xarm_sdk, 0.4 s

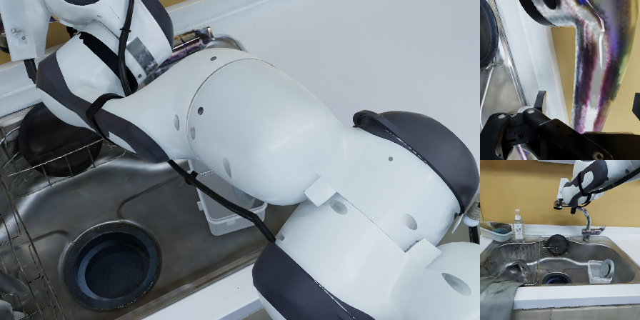R 891 190 514, 72 -7 -69, 67 -22 71, 88. Camera 91 341 1153, 50 -30 -81, -51 -86 0
arm.set_servo_cartesian([890.7, 190.3, 514.3, 134.1, -6.4, 78.6])
arm.set_gripper_position(848)

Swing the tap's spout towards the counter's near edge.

arm.set_servo_cartesian([888.7, 189.9, 514.2, 134.4, -6.3, 78.6])
arm.set_gripper_position(812)
